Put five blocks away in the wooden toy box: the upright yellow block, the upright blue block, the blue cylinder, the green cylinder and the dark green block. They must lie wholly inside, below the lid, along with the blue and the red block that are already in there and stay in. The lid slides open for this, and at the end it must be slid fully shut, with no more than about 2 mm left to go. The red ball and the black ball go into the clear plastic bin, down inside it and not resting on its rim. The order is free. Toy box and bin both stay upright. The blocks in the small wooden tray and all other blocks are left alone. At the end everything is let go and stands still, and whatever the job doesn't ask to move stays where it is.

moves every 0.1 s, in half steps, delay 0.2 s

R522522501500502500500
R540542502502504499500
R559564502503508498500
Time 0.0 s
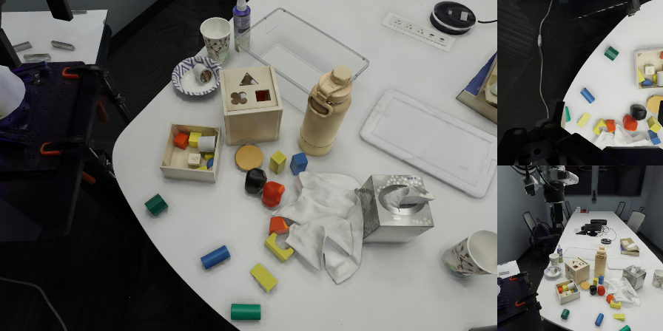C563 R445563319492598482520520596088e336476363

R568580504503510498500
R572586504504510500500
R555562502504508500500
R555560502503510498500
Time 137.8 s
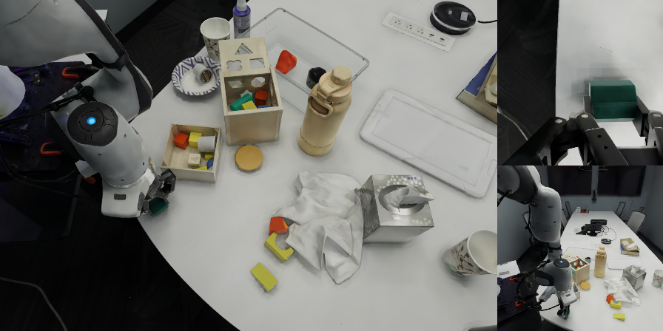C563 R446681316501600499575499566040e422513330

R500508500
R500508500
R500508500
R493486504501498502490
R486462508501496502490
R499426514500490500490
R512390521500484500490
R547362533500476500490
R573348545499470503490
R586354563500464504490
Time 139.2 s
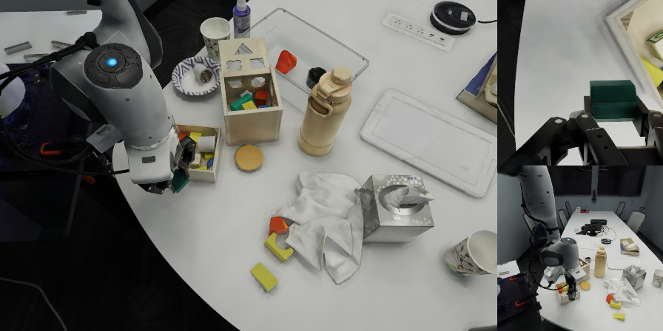C563 R464659325504600499559499581040e415497346

R533450541500484504490
R533452541500484504490
R537452548500482504490
R547448560500478504490
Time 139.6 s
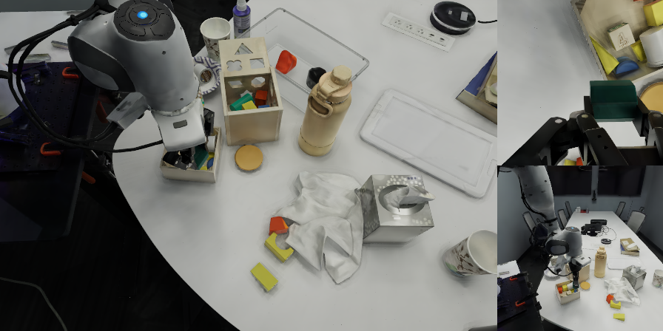C563 R474652334505600499548499588040e412493354

R537452550500484504490
R537452555500484504490
R537452559500482504490
R544448567500478504490
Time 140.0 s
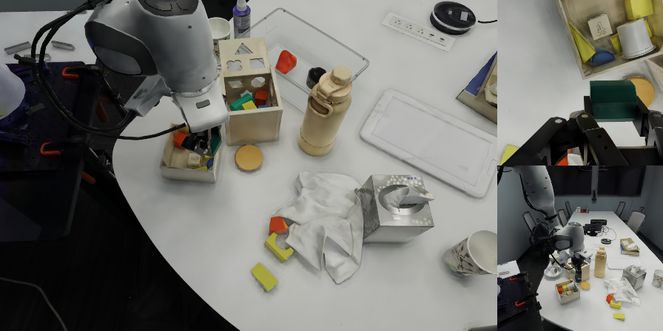C563 R482648341506600499539499592040e412492357

R533454555500484504490
R534454561500484504490
R535456567500482504490
R543454577500478504490
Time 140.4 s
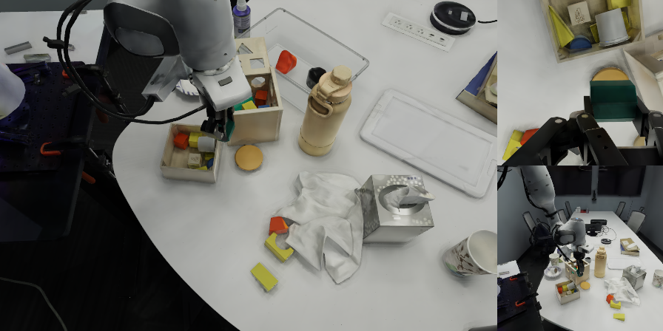C563 R489645348506600499529499596040e412492360

R531462565500484504490
R532464567500484504490
R533468571499484505490
R541468581499480505490
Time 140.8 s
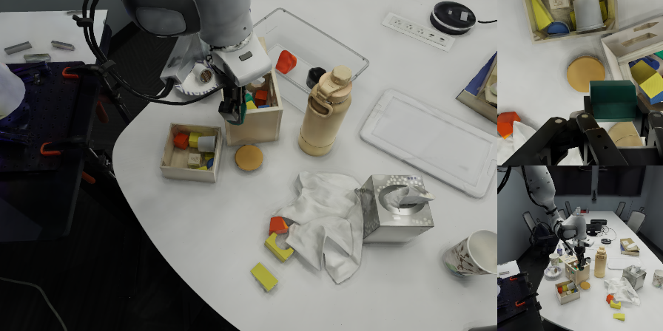C563 R496641357507600500520499598040e412492363

R531474565499486505490
R532480570499486505490
R529484569499488505490
R529484569500488507490
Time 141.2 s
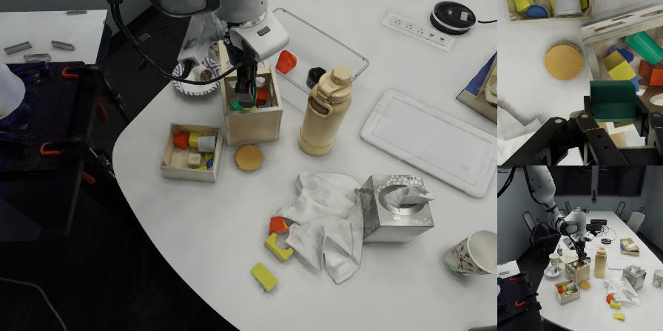C563 R502638367508600500511499599040e413493365

R525484566500488507490
R518484550499492505490
R513488541499494505490
R507492535499494505490
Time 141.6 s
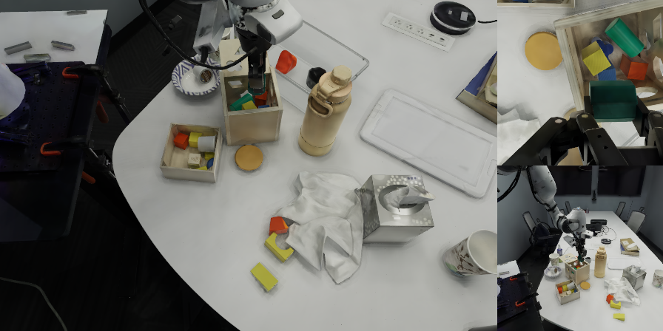C563 R507638375507600501505499600040e415495368

R504494535499496505490
R501494534499496505490
R500494532499496505490
R500492532499496505490
